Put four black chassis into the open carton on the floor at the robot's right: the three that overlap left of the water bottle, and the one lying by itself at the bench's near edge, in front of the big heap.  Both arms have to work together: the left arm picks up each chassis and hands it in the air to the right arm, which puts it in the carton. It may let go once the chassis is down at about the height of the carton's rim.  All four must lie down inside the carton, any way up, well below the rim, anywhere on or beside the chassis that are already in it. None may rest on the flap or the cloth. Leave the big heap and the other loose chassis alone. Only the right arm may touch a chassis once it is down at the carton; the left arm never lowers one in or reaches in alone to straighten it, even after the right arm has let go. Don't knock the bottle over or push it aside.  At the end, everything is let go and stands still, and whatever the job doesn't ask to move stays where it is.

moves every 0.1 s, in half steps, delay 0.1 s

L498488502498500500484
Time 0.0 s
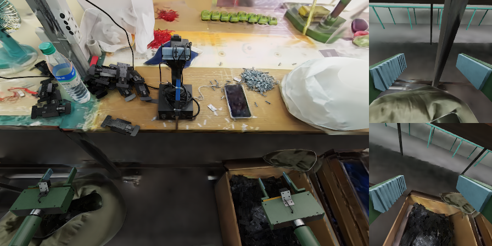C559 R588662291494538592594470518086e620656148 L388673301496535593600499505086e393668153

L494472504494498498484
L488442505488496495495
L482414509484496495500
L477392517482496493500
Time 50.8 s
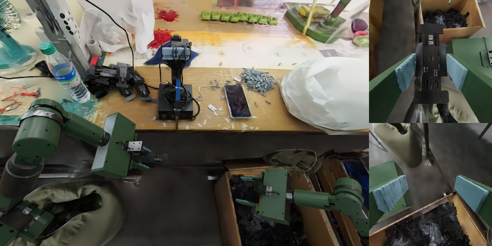C559 R554663282434572521531500595080e650645210 L482635295551586500501500400049e397631261

R408410531502468502500 L565524475500494502490
R408412529502468500500 L545514484500494502490
R406410529502468500500 L526508491
R399430523502470500500e396478619 L512504497
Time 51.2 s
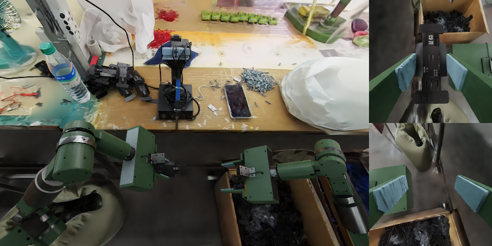C559 R534645289430572505508501600080e633644239 L492638291550587502504500400049e405633259

R391446519502472502500e389480601
R399474509500484502500
R408496503
R426510498
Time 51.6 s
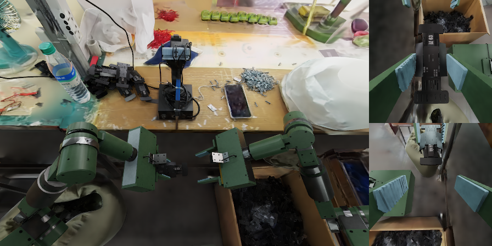C559 R513639291430571496495501600080e615641256 L492638291550587502504500400049e405634259

R444514497
R466510498
R480506499
R490504500e484508497
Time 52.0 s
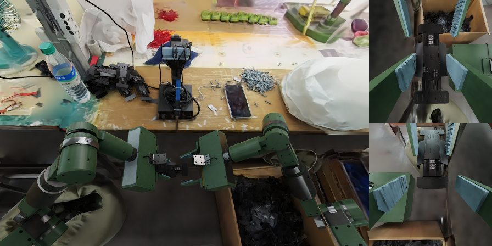C559 R505641291430571496495500600080e608642257 L492638291550587502505500400049e405634259

Re488506495
hold
hold
hold
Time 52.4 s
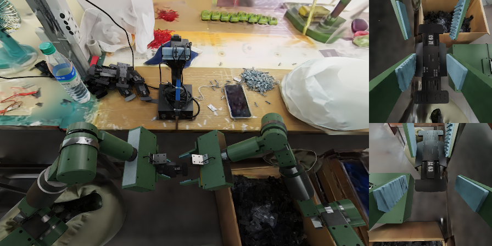C559 R504641291430571496495500600080e607643257 L492638291550587502505500400049e405634259

hold
hold
hold
hold
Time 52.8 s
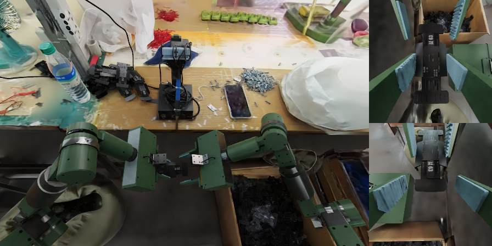C559 R504641291430571496495500600080e607643257 L492638291550587502505500400049e405634259

hold
R500498500500500500460
R498494500500500500460
R498496500500500500460
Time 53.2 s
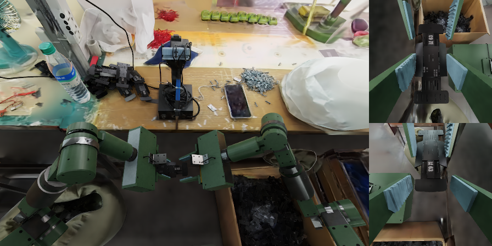C559 R504641291430571496495500600045e607643257 L492638291550587502505500400049e405634259

R500498500500500500470
R500500500500500500472
R500500500500500500473
R500500500500500500473
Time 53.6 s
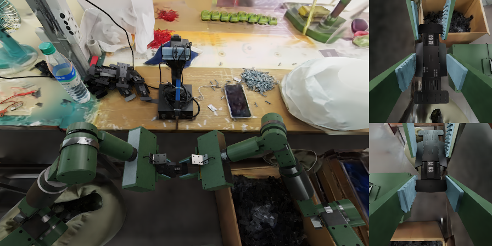C559 R504641291430571496495500600043e606643257 L492638291550587502505500400049e405634259

hold
hold
L500500500500500500522
L500500500500500500522
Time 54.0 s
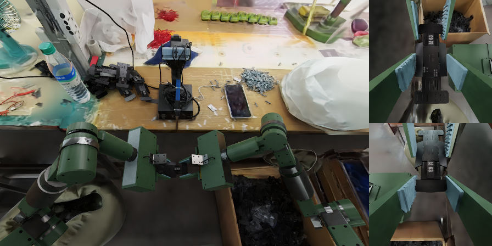C559 R504641291430571496495500600043e606643257 L492638291550587502505500400055e405634259

L500500500500500500515
hold
hold
hold
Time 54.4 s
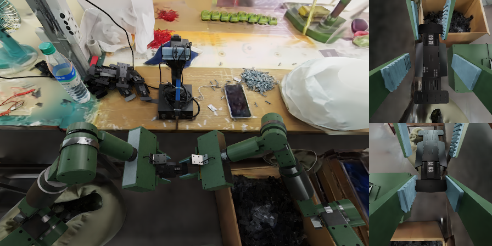C559 R504641291430571496495500600043e606643257 L492638291550587502505500400070e405634259

L496492500
L490486500
R512508497500504500490 L482468499
R524516495500508500490 L474454501
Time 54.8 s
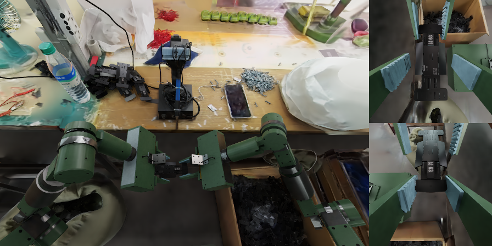C559 R504641291429571497496500600043e609644255 L491635290550587502505499400070e405632260

R552536493500516500490 L468444500
R577550490500522500490 L464440498
R597566485500528498490 L470448501
R609574481500532498490 L476458501
